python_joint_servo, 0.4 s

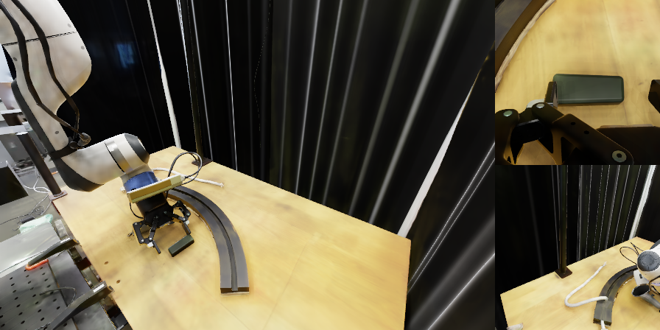R joints 5 29 2 -139 -69 127 -19, 397 -99 23, -7 -75 -66, -100 5 4, 88. Camera 243 -503 480, 67 57 -49, 64 -77 -3
arm.servo_j([0.090, 0.509, 0.030, -2.420, -1.202, 2.223, -0.330])
arm.gripper.move(0.088)

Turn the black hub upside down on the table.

arm.servo_j([0.097, 0.551, 0.018, -2.385, -1.246, 2.218, -0.280])
